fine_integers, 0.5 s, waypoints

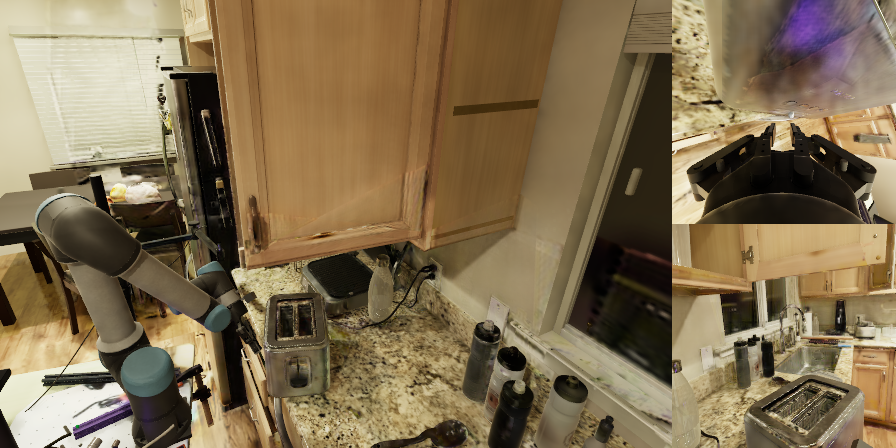R 291 93 64, 30 -60 -74, -28 -80 53, 24. Camera 127 -846 919, 39 82 -42, 90 -43 0
29082,9263,6367,24640,-2312,5065,2414

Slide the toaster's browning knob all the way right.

29152,9310,6363,24657,-2222,5094,0
